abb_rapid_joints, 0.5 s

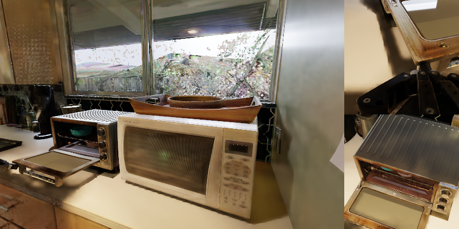R joints 3 4 69 -146 -80 117 -38, 309 370 59, 83 -14 -54, -17 -99 0, 0. Camera 35 -614 439, 86 47 -19, 48 -88 0
MoveAbsJ [3.5,3.9,68.9,-145.8,-80.0,117.4,-37.7], vmax, fine, tool0;
g_MoveTo 0.0;

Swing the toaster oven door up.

MoveAbsJ [12.9,-21.2,49.3,-144.1,-55.3,136.2,-69.4], vmax, fine, tool0;
g_MoveTo 0.4;
